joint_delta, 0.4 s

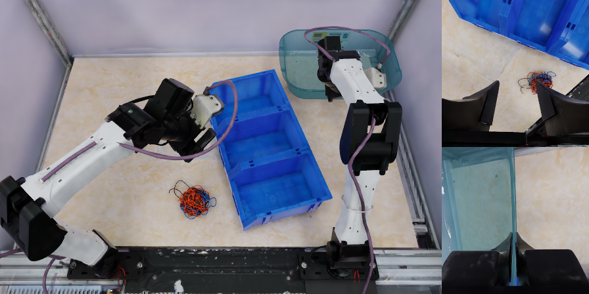R joints 1 123 105 -54 38 92, 491 -369 103, 25 -60 -76, -95 1 -32, 4. L joints -40 83 77 -47 3 14, 274 70 200, 41 -43 -80, -80 -59 -10, 68. Camera -163 -28 950, 49 3 -87, 0 -100 -3

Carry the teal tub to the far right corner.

R495530459560518500496 L381706644518573527499
